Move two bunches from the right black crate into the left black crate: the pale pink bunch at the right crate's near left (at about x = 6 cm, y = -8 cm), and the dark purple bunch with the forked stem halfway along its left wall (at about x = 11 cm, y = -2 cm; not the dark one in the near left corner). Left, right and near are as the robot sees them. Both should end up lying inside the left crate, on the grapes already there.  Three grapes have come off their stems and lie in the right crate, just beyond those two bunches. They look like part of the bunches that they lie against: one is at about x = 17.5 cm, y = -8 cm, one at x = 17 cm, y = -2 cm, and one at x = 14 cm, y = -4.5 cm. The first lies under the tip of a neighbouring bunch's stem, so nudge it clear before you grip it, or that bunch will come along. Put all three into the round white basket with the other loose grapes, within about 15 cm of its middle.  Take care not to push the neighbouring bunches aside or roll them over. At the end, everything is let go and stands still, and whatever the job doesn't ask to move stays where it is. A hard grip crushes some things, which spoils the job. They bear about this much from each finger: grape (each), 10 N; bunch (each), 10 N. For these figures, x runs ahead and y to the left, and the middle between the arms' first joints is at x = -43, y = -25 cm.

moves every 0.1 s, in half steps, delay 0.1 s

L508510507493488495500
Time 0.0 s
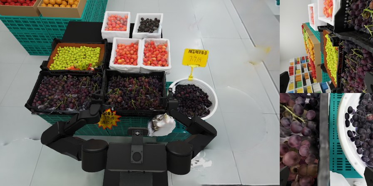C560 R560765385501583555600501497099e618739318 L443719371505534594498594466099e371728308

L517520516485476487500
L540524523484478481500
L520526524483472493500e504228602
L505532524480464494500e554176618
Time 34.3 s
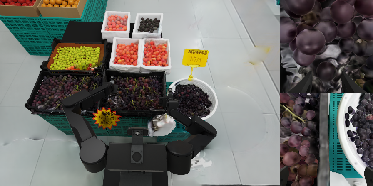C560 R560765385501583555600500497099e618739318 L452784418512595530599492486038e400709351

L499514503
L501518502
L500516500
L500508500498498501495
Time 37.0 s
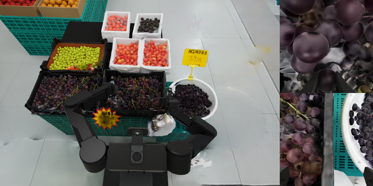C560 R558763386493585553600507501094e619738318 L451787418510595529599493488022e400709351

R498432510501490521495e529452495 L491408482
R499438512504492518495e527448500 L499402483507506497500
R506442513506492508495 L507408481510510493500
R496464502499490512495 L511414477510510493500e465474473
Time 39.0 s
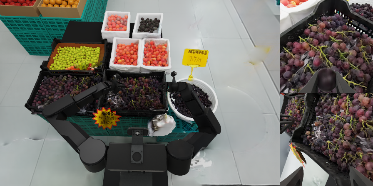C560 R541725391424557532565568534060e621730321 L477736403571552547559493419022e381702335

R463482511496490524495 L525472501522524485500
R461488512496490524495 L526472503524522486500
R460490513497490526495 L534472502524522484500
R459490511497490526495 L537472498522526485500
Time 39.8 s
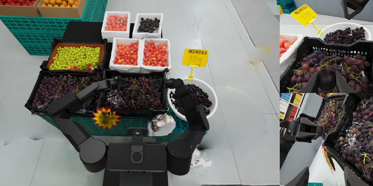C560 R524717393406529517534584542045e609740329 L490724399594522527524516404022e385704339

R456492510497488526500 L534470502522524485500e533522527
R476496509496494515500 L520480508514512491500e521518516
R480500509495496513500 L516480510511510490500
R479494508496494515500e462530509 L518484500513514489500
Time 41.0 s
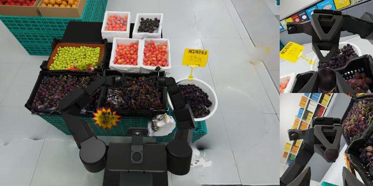C560 R510713395400504504505590543041e593750335 L501716396600503500499539408022e395708348

R491504504495498507500e474518501 L509480509507504497500
R495502504 L503480507
R502506504 L499482507
R502504504 L501484506
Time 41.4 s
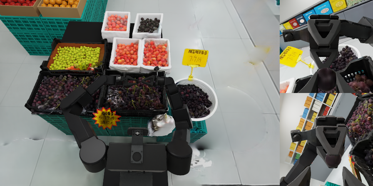C560 R508712395400500502501591542041e590752335 L503715396600502497496541409022e397708350

R502504504 L499484507
R502504504 L499484507
R501504502 L500486504
R501504502 L503492501
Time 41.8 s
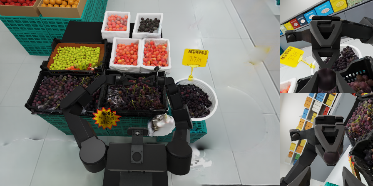C560 R509712396400500503501591542041e590752335 L502714396600501497497542409022e397708350

hold
hold
hold
hold
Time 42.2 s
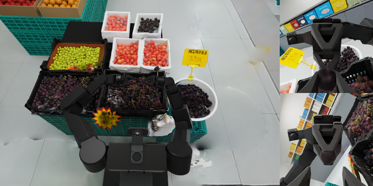C560 R509713396400500503501591542041e590752335 L503713396600501497497542409022e397707350

R486502502
R473502504
R468502502
R478502500
R482502500
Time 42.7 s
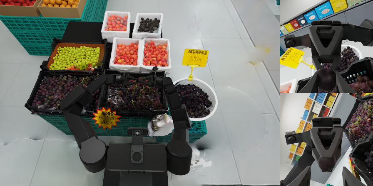C560 R505713397400499504500591541041e587753336 L503713396600501497497542409022e397707350

R484500499
R479500497
R479498497
R479498497
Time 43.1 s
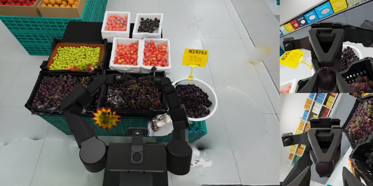C560 R503714397400499504501591541041e586753336 L503713396600501497497542409022e397707350

R479496499
R486496498502498499495
R493494499504498498495
R496496500504498498495
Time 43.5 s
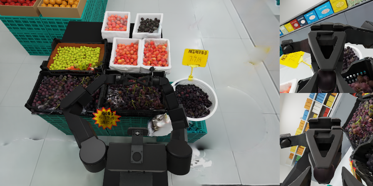C560 R501714397400499504500591541038e584754337 L503713396600501497497542409022e397707350

R496496500502498499495
R495496498502498499495
R496494497
R496494497
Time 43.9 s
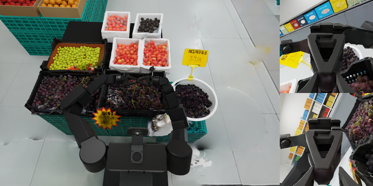C560 R500714397400499503501591541031e584753337 L503713396600501497497542409022e397707350

R499496498
hold
R499500498500500500495
R500500500500500500495
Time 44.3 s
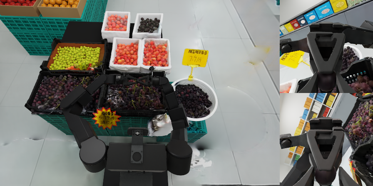C560 R500714397400499503501591542030e584753338 L503713396600501497497542409022e397707350

R499500498500500500495
R500500500500500500495
R499500498500500500495
R500500500500500500495
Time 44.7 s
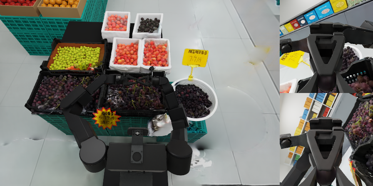C560 R500714397400499503501591542023e584753338 L503713396600501497497542409022e397707350

R499500498500500500495
R500500500500500500495
R499500498500500500495
R500500500500500500508
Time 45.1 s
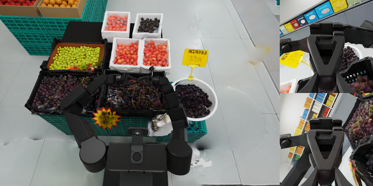C560 R500714397400499503501591542020e584753338 L503713396600501497497542409022e397707350

hold
hold
hold
hold
L500500500500500500514
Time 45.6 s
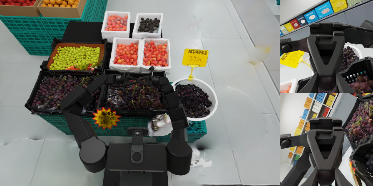C560 R500714397400499503501591542020e584753338 L503713396600501497497542409022e397707350

L498500501500500500514
L500500500500500500510
hold
hold
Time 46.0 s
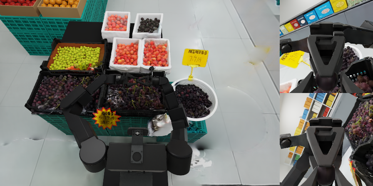C560 R500714397400499503501591542020e584753338 L503713396600501497497542409035e397707350

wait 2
R520500499 L476502500500498500500
R539500499 L453502503498496501500
R563510507498506492500 L442512508493484508500
R580518515499512485500 L443522511486472513500
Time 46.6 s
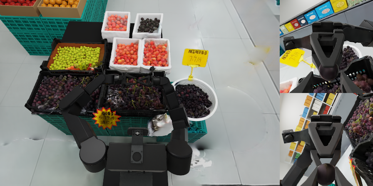C560 R503714396400501502501591542020e586752337 L498713398600502500499541409035e395707348

R558512510501508488500 L472520493489484510500
R555512509503508488500 L484526485489488510500
R559518512502510481500 L483532493485482511500
R564520514502512481500 L481532487487486511500
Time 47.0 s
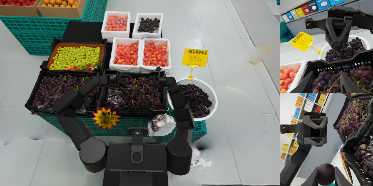C560 R514718398401510507512590541020e594750334 L492714400598509516512536407035e388705343

R566518513502512481500 L473536491485484511500
R564520514503512479500e553464481 L479540492482480513500
R560516514502510481500e554460483 L481536487485484511500
R567518515501510479500 L479536488485486511500
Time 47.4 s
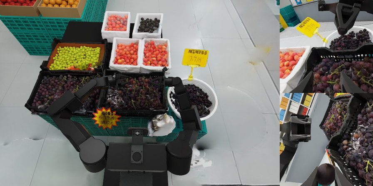C560 R526722401404523514527587541020e603745330 L487717401594518529523530407035e384704338

R566522517499510480500 L478538491482482513500
R561524515500510482500 L480536490485484511500
R569524518500514482500 L481532487487484511500e483510479
R570528517500512478500e543458479 L478534491484480512500
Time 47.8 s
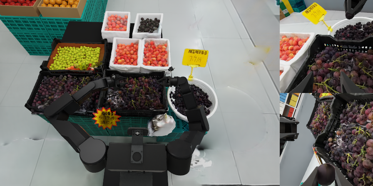C560 R537726403408534520539583540020e611739327 L483720402587528540533525409035e381703335

R562524515499510480500e542456482 L481530487485484510500
R569526518499514480500 L480526490486484509500
R568530516499512480500 L479528492485480511500
R560532514498510481500 L481526489487484511500
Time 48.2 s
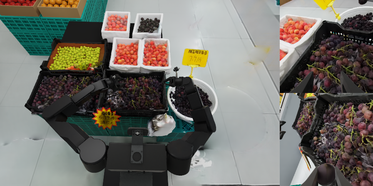C560 R548731405415546526552576537020e618733323 L478724403578538550545520413035e379704333

R567530515498512481500 L481526487487486511500
R569530516500514478500e529462482 L477530493484480512500
R561528513500512482500e527462483 L480528492485484510500
R567532510499512480500 L484522490487486511500
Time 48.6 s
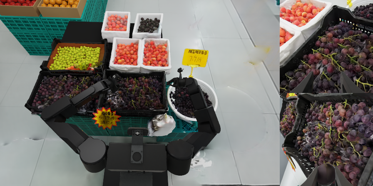C560 R559737407423556531564569533020e621729321 L474728404567548556556516419035e378703332

R567538515499512479500 L477524493486480513500
R558536510498510481500 L481516493489484510500
R562536510498512481500 L483516493489484510500
R567540510499514479500 L476522496486480513500
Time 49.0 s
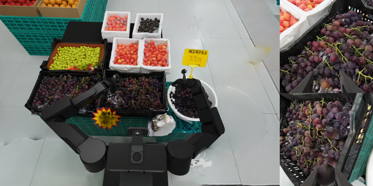C560 R570745409435567536576558528020e625725318 L469732404553559561568514428035e378703332

R560536509499512483500 L486518493490486511500
R559540507499512483500e513480489 L487518495490486511500
R563548507499512479500e511480490 L484522499488482512500
R560544505497510479500 L491520500492486511500e511508513
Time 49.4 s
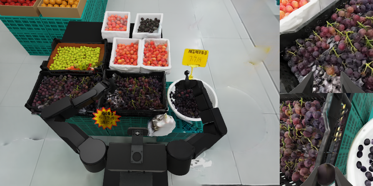C560 R579751411445574539584550524020e626723317 L463736405541567562576513436035e379702333

R559540507498512481500 L491522500490486511500e513510514
R559546507499512479500 L487530500487480511500
R553544504497512484500 L488530499489484510500
R556548502497512484500 L487538500487486511500
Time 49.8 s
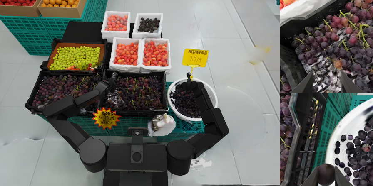C560 R589760413459581542591537517020e627722316 L459739406526574562583515447035e381702336

R561556502497512479500 L478544506485480514500
R554556497494510483500 L483538506488484512500
R553560495494512483500 L482540513490482511500
R556564497497512479500 L470544521486476513500
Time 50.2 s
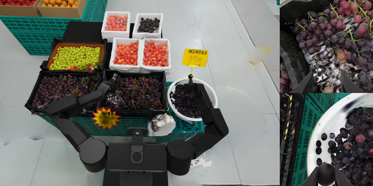C560 R596768414471585544596527512020e627722316 L456745406515580558588517455035e384703339

R547560495494510483500 L476542520488482512500
R541562494492510484500 L477546526493484512500
R539560499497510484500 L472558529490482511500
R531562496496508487500 L472566529488480512500
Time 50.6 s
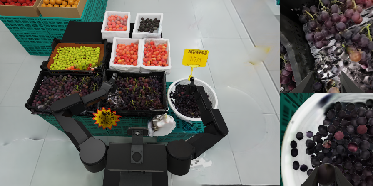C560 R606777415485588545599514505020e626723316 L452753410502585553591520465035e388704343

R519546493494506492500 L482548518491488509500
R517536494497506493500 L487550511494494505500
R517532499498504492500 L489554510495496503500
R515538495496504491500 L491560509493496503500
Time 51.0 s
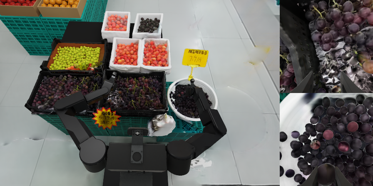C560 R610784415493589545600507501020e625725318 L449759415495586551593523471035e392706346

R513538494495504494500 L494552505493498503500
R509530496496502495500 L493542503495498503500
R512524497497504495500 L492540502
R511522495 L493540499495498503500
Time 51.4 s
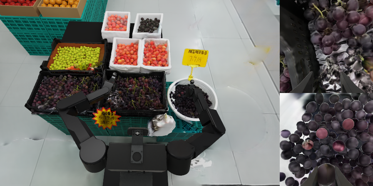C560 R612788415497590544600504499020e624726318 L448763417493586550593523472035e393708347

R506522495498502496500 L496538500495498503500
R508524494 L497538499
R507524497496502495500 L496538500
R507518497 L495536494495500503500
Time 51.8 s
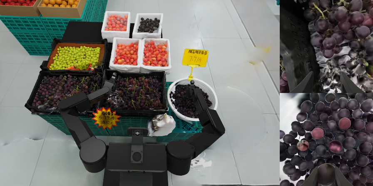C560 R614790414500590544600501497020e624726319 L448766419493586550593524473035e394709347

R501512497 L497528493495498503500
R501506497 L498524492
R501506497 L498524492
R501506497 L497522490
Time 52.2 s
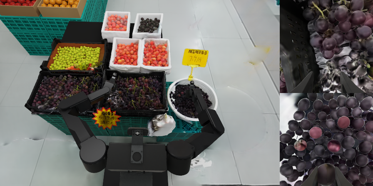C560 R614791414501590543600501497020e623727319 L448767419492586550593524473035e395710348

R501506497 L496522491
R501506497 L497518493
R501506497 L498510496
R501506497 L499504498
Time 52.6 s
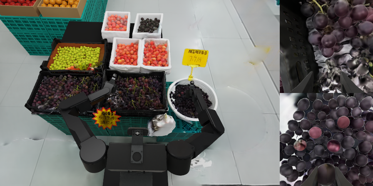C560 R614791414501590543600501497020e623727319 L447769418492587549593524473035e395710348

hold
hold
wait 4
R500522500 L499522512
R500544500 L499542521
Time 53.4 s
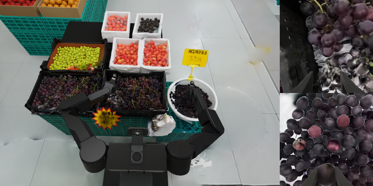C560 R614792414501590543600500497020e623728319 L447770419492587549593524472035e395711348

R498540496 L496536515
R500538496 L492532515
R503528501 L492526521
R504532500 L493532519
